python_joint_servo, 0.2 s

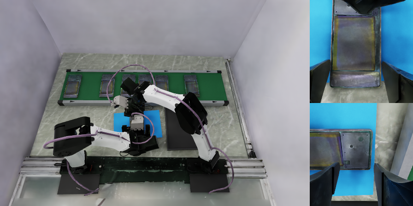R joints 51 123 98 -50 -11 -41, 275 46 47, 0 31 -95, 100 4 2, 57. L joints -78 98 47 -27 -54 -75, 168 47 24, 80 5 -59, 5 -100 -1, 80. Camera -181 -15 962, 49 -3 -87, -1 -100 3
right.servo_j([0.888, 2.148, 1.709, -0.875, -0.194, -0.709])
right.gripper.move(0.057)
left.servo_j([-1.367, 1.712, 0.812, -0.468, -0.936, -1.302])
left.gripper.move(0.080)

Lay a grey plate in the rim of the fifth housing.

right.servo_j([0.895, 2.169, 1.739, -0.906, -0.189, -0.702])
right.gripper.move(0.017)
left.gripper.move(0.062)
